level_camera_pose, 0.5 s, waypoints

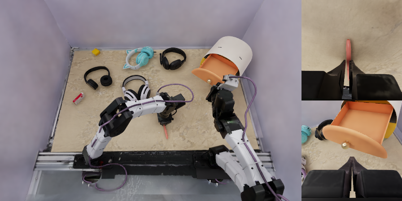R 296 760 455, 17 26 95, 96 17 -22, 0. L 67 969 354, -4 99 16, 98 1 18, 9. Camera 984, -1 89 46, 100 1 0
R574690364517526595596517478000 L517742339496599516598501518009

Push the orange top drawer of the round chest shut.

R576691363522527594595517473000 L517742339496599516598501518000
